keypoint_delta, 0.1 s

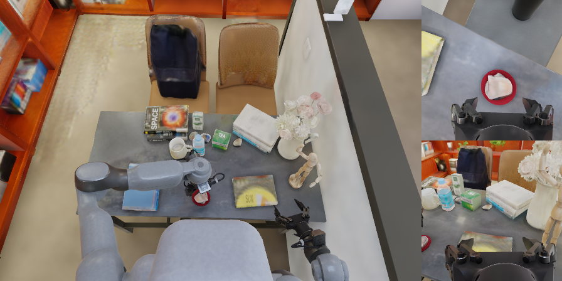R 291 1061 255, -22 55 80, 96 0 27, 89. L -54 1202 343, 1 100 -2, -91 0 -42, 82. Camera 1296, 0 89 45, 100 0 0

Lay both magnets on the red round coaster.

L500489501495501503504500505
